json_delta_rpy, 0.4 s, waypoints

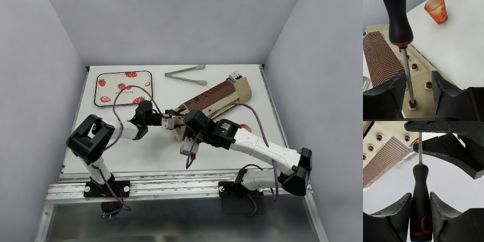R 244 -72 241, 60 30 -74, 5 91 41, 26. L 283 -41 151, 2 -100 -8, -87 2 -49, 33. Camera -189 -6 958, 50 -3 -86, -1 -100 3

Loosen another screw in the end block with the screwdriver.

{"right": {"position": {"x": -11.1, "y": -16.3, "z": 6.9}, "rotation": {"roll": 2.6, "pitch": 4.2, "yaw": -4.6}, "grip": 0.00}, "left": {"position": {"x": 5.3, "y": -6.0, "z": 12.0}, "rotation": {"roll": -1.4, "pitch": -1.8, "yaw": 0.9}, "grip": 0.39}}
